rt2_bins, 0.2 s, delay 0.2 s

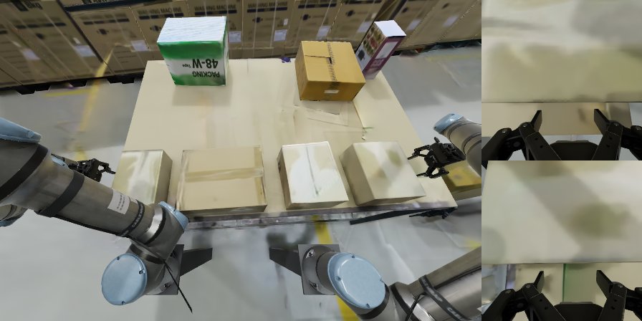R 422 -846 121, -1 33 -95, 100 6 0, 88. L 350 615 111, 2 -33 -94, -100 -5 0, 87. Camera 82 -1 905, 44 0 -90, 0 -100 0

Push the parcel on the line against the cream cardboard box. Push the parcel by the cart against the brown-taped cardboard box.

0 127 137 128 128 128 128 0 128 119 127 128 128 128 1
